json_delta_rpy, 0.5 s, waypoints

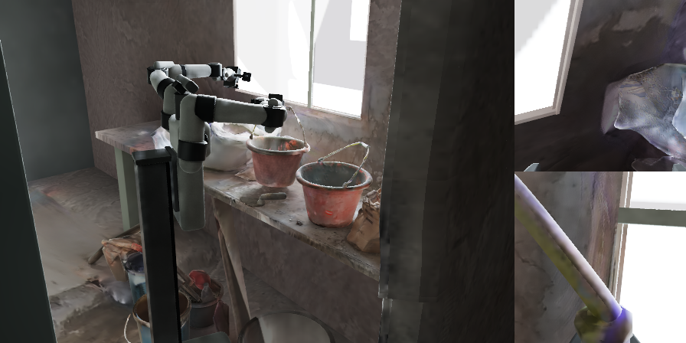R 483 253 400, 64 72 -27, 20 18 96, 14. L 415 615 463, 65 60 -47, -33 -33 -88, 53. Camera -366 -1569 827, 35 87 -34, 93 -38 0

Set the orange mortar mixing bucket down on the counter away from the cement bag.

{"right": {"position": {"x": 5.7, "y": 0.0, "z": -40.1}, "rotation": {"roll": -0.1, "pitch": -0.4, "yaw": -0.4}, "grip": 0.00}, "left": {"position": {"x": 0.0, "y": 0.0, "z": -0.1}}}
